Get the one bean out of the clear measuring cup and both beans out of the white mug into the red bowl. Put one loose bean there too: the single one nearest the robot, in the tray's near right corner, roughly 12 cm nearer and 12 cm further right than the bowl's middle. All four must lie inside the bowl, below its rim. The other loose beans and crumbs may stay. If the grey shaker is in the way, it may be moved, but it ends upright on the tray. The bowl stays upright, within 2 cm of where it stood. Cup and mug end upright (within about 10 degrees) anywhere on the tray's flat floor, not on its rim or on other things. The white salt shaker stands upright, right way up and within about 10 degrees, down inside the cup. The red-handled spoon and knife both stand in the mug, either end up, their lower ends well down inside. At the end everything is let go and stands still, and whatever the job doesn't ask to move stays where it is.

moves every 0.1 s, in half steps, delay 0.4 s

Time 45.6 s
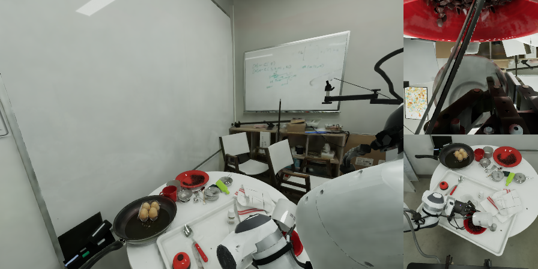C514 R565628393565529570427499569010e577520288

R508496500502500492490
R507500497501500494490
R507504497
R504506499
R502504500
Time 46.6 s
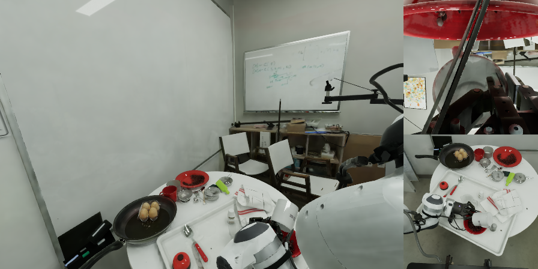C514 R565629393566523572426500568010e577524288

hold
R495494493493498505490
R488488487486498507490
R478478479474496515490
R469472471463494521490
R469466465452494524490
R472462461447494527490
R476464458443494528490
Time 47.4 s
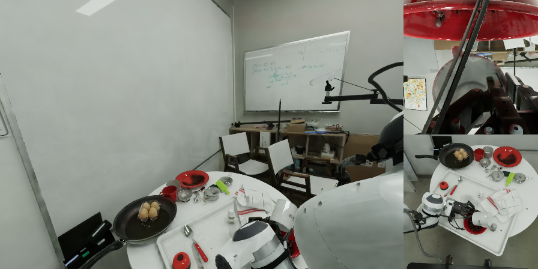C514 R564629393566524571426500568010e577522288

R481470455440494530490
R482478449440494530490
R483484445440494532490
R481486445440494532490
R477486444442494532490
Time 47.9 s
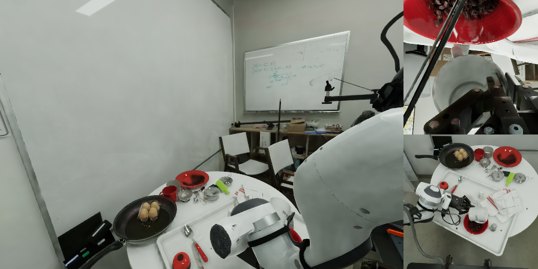C514 R555623389558548566423505564010e578505291

R475484443442494532490
R473482445441494534490
R471482445443492535490
R471480447443492535490
R470480449445492535490
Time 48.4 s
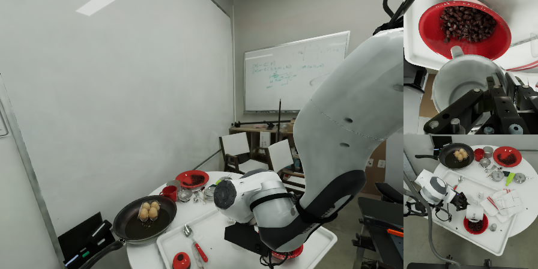C514 R550621383546574549420512558010e582485301

R468478450447494536490
R467478452449494536490
R469480456449494536490
R468482458452494535490
R469484463454494535490
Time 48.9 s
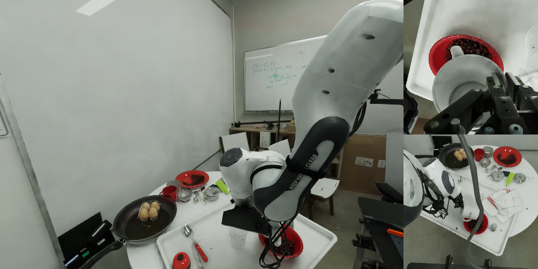C514 R543619375531593522415516551010e589473316

R469488465454494535490
R468490467454494535490
R468494470454496533490
R467498472454496531490
R466504476453496529490
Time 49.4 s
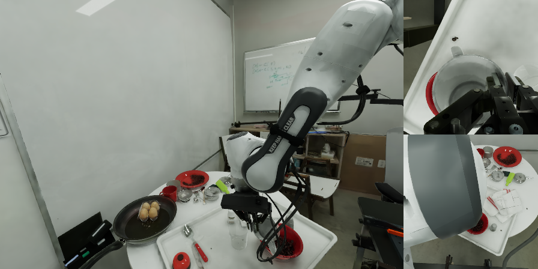C514 R537617368513599492411516542010e597467331

R463516480452496531490
R462534488453498529490
R462550494453498529490
R465570501453500527490
R466582505458500526490
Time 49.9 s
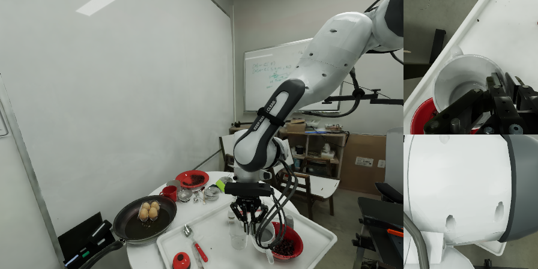C514 R532614363497593463406510534010e602468344

R471572504469504520490
R475570503477504513490
R476560499483506511490
R476552497486506507491
R480544496489506506491
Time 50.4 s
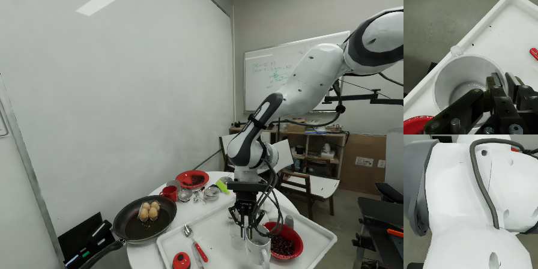C514 R529621362486578440404504527010e603478358

R484540497491506504491
R488538497493506505490
R491536496493508503491
R493536496493508503491
R495530495494508501490
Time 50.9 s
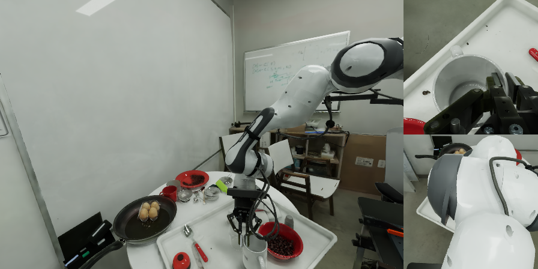C514 R527629363483573433403501526010e601489365

R495530495496508501490
R495530495496508501490
R495526493496508501490
R497522493496508501490
R497520493496508501491
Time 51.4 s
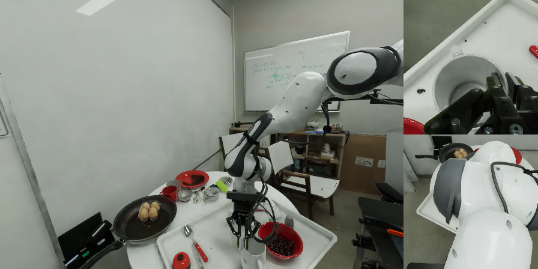C514 R526632364482571432403500526010e601493366

R497518495496508501491
R497516495496508501527
R497516495496508501526
R499516496498506500526
R502516498500504500517
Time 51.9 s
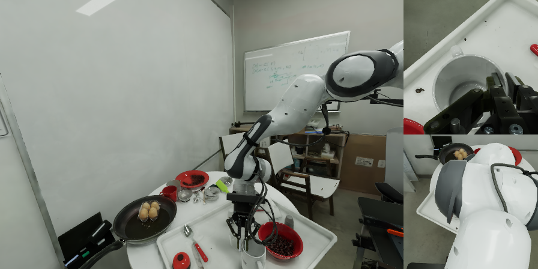C514 R526634364482571432403500526010e600494366

R504514499500502500508
R503512503
R501508504
R501504506
R499502504
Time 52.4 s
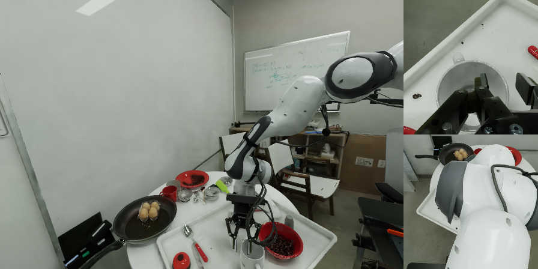C514 R526635363479569431404500529037e600495367

R501502504
hold
hold
hold
hold
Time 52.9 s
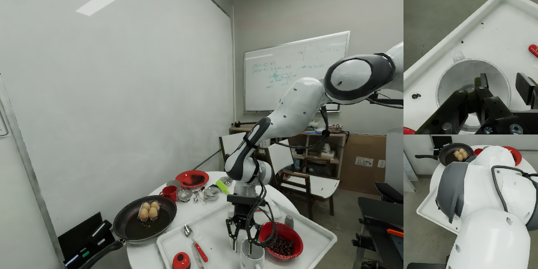C514 R526636363479569431404500529037e600496367

hold
hold
hold
hold
hold
hold
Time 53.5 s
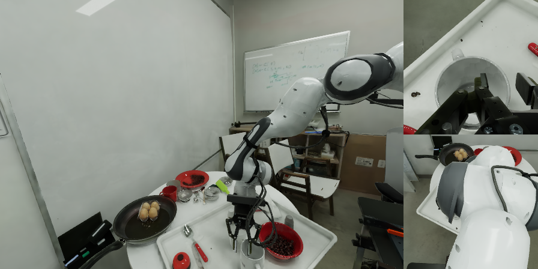C514 R526636363479569431404500529037e600496367

hold
R503492503
R505484507
R507468516
R509454524
R511436533502498498500
R517424536
R521422545505494495500
R525424555508494493500
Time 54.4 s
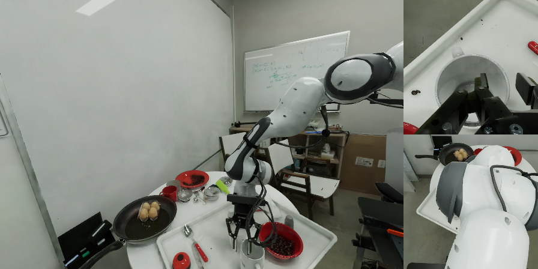C514 R526635365479570432404500529037e600495367

R525440565516492491506
R523456573521490490506
R519474580527486488510
R512488585534486487506
R503502589539486488508
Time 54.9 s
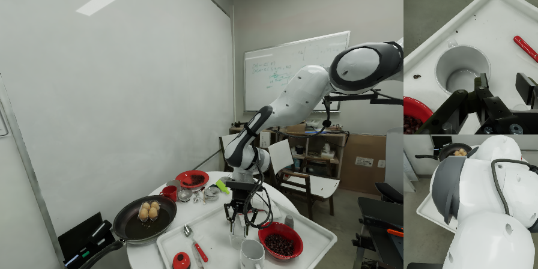C514 R525626375479574436404496528037e602489365

R498510592543486489500
R496518593545484489506
R498522596546484487500
R496526595546484487500
R493530589541486489500
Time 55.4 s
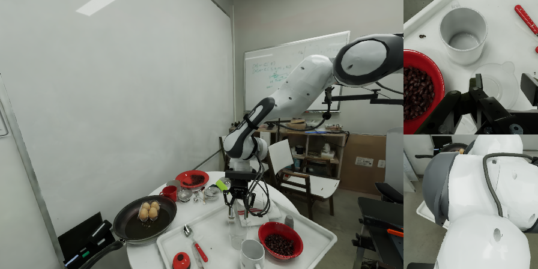C514 R528622391487586451402496519049e602486363

R493530568533490491500
R493532560526492493500
R497530553524494493500
R497528551522494494500
R497524544520496494500
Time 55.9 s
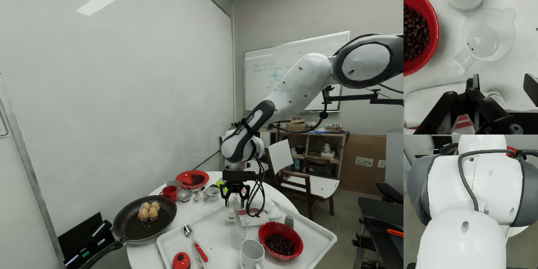C514 R527624407495597476400496508054e597486358

R497522534516496493500
R496520530511498494500
R496520526511498494500
R496520528511498494500
R498522528511498494500
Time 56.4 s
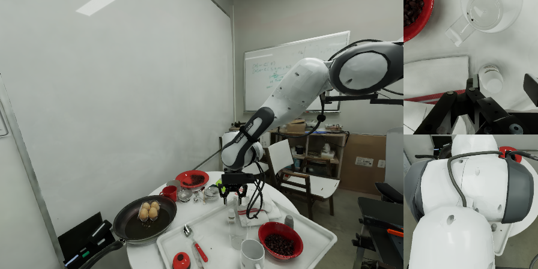C514 R527627415497599490400497502054e594489356

R497522524509498496500
R498520518507500495500
R499518512505500497500
R500516508
R501516506
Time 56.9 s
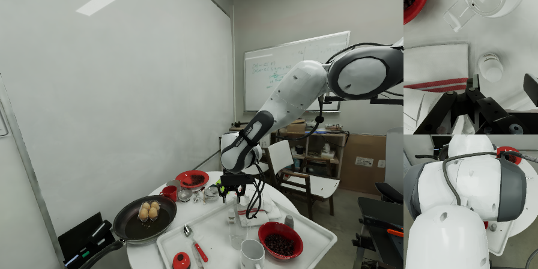C514 R526628419499600496400499500054e593491355

R501514506
R501514504
R499510504
R500506502
hold
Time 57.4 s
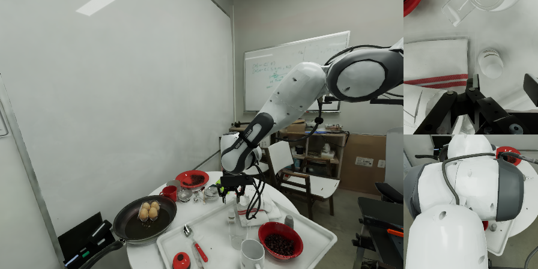C514 R526629421499600499400499499054e592492355

hold
hold
hold
hold
hold
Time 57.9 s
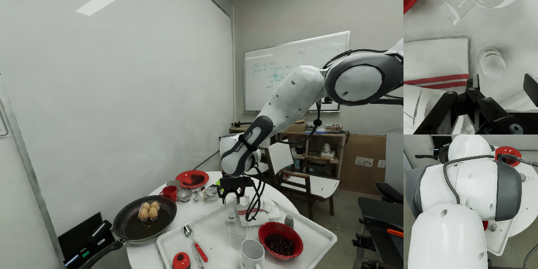C514 R526630421500600499400500499054e592494356

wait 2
R499498496
R499508496
R501516496
R501532496
R500544498
R500550500
R495552503
R493546505
R491542504
R490534506
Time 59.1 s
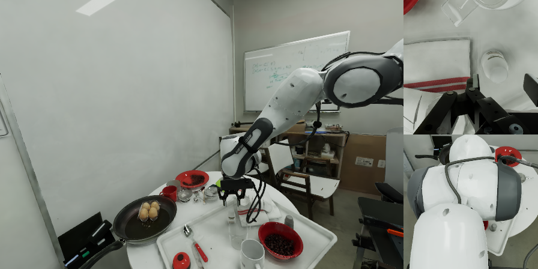C514 R527633421501600499400501500054e591495356

R490528506
R491520504
R491512504
R493508503
R493506503
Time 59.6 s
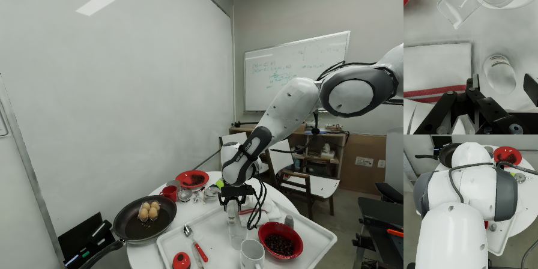C514 R527640420501600499400501500054e590500357

R493506503
R493506503
R495506503500502502493
R496506501500502500493
R498504500500500500460
R498502500500500500460
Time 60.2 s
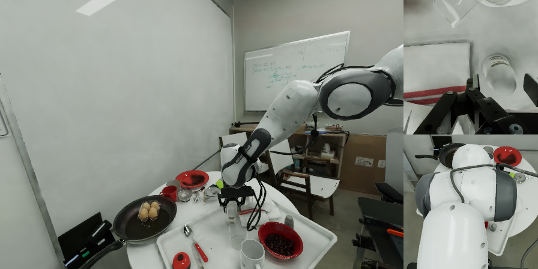C514 R527642421501600499400501499054e590502358

R498500500500500500460
R500498500500500500466
R500498498500500500471
R500498498500502500471
R500488498500500500471
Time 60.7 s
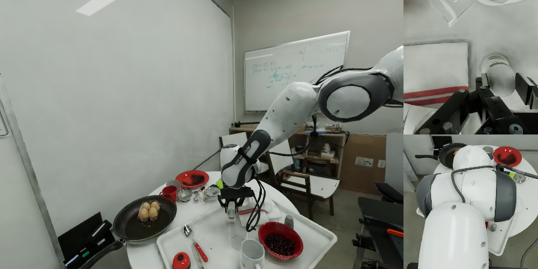C514 R526643421500600499400500500032e590503358

R500478498
R501456494
R504436491
R506416481498498500490
R513402468498496498490
R523396452497492495490
R530394439495490493490
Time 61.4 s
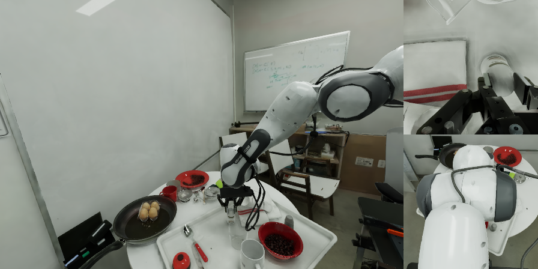C514 R525641422500600500400500500029e590502358

R536400430495486493490
R541406425496484491490
R543420415498482491490
R545430407498480491490
R544448401497480493490
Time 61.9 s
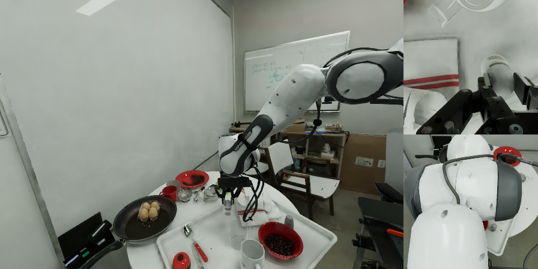C514 R522627419497600501400497498029e592492355

R541464405499480494490
R539474425499484496490
R534486438501484496490
R532490448500486498490
R528494455502486498490
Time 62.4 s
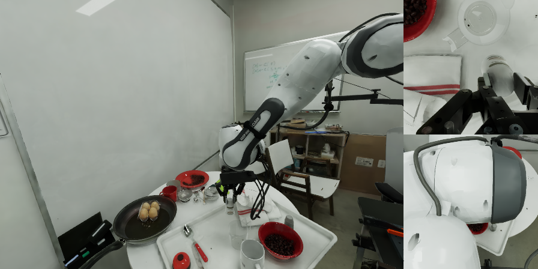C514 R523617406499600499401499490029e594480348

R527492461502488498490
R524490466502490498490
R523490470500490498490
R520490474500490500490
R520490476502490500490
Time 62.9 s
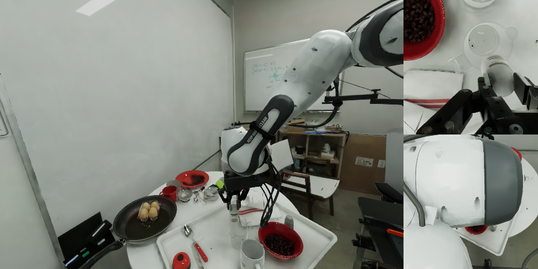C514 R525617396500600499401500484029e595475344

R522490476502490500490
R521490478502492498490
R520486482500492498490
R519484486500492498490
R519482490502494498490
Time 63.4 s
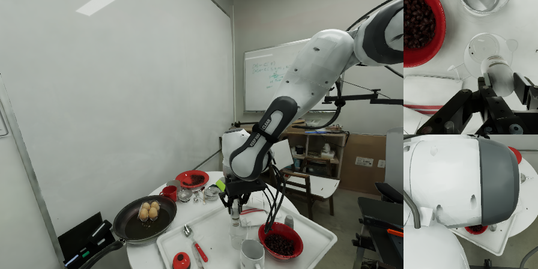C514 R526619392500600499402500482029e595475343

R518482492502494498490
R518482492
R518484492
R516484493
R513488497
R508492500
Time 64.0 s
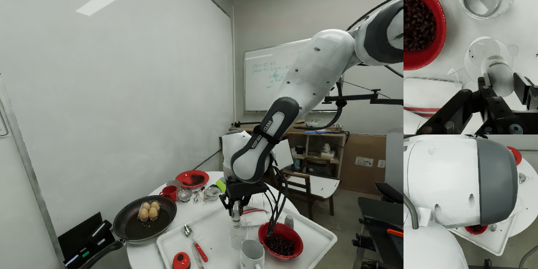C514 R526619391500600499402500480029e595474342

R503498503
R501502504
R499504504
R497504503
R497504503
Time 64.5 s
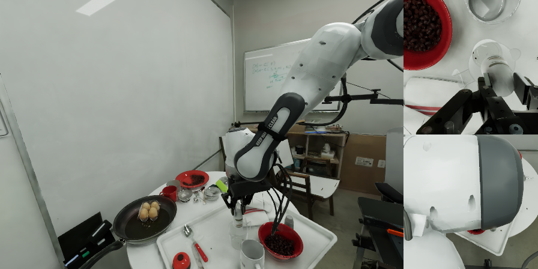C514 R528617389501600499402500478029e597472341

R497504503
R497504503
R496504501
R496504501
R496504501
R496504501
R497504503
R497504503
R495504503
R495502503
R496502501
hold
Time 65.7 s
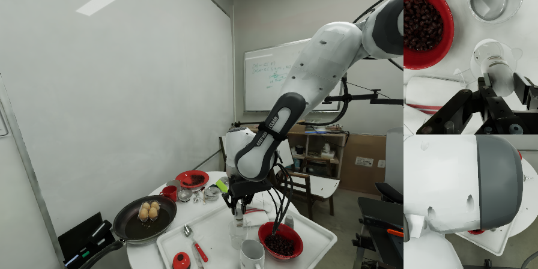C514 R529617390501600500403501478029e597472341

hold
hold
hold
R502510500
R502520500
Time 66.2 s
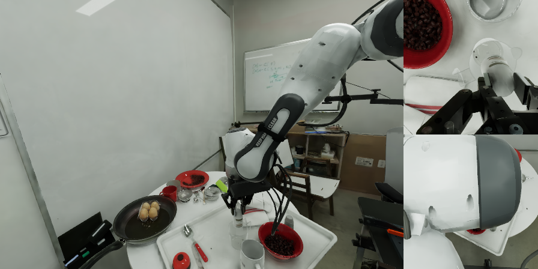C514 R528617390501600500403501478029e596472341

R502542502
R500560502
R498572502
R496578501
R494558501
R490552498
R488544497495502505490
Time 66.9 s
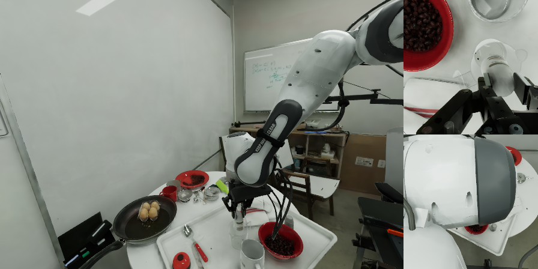C514 R529622390502600500403502478029e594475342

R489540495495502505490
R491532496495502505490
R491528496
R491524494
R491522494
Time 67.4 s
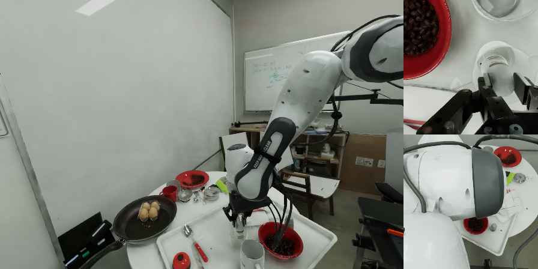C514 R529633391502600501403503477029e590483344

R491522494
R493520494
R493518494
R493518494
R493512492
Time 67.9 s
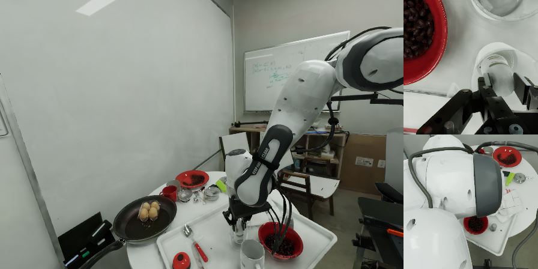C514 R529638391502600501403502478029e589487345

R493508492
R493504492
R493502492
R493500492495500503514
R495500495497500503507
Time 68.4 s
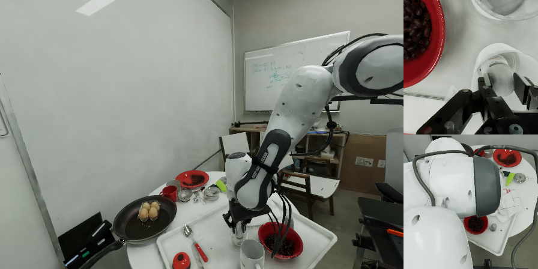C514 R529641391502600501403502478029e588489346

R498500498498500502507
hold
hold
hold
hold
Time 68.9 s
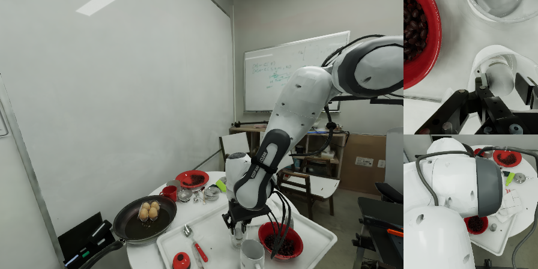C514 R528641390501600499403501478035e588489347

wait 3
R500492498
R500486498
R500474498
R500460498
R501444496
R502432492
R499426477
R496424462501500496500
R488436444503498497500
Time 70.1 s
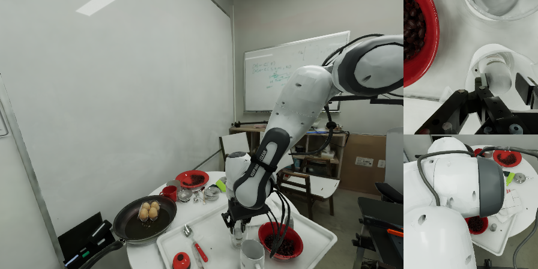C514 R527640391500600499403499478036e589488347

R480448432507498495500
R477468425509498496500
R473484427513498497500
R472498432515498497500
R470506440518496500500
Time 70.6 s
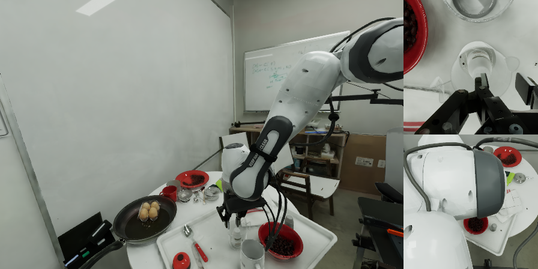C514 R521631387497600500403497476036e590483343

R467518446522496501500
R464528449524496501500
R460536450524494503500
R453540453524494503500
R448542458525494506500
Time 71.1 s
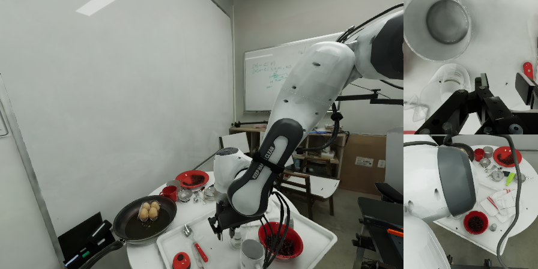C514 R512629372496600505404498472036e586482333

R448538466523494505500
R456530478521496505500
R463526484520496504500
R465520490518496504500
R469516493516496503500
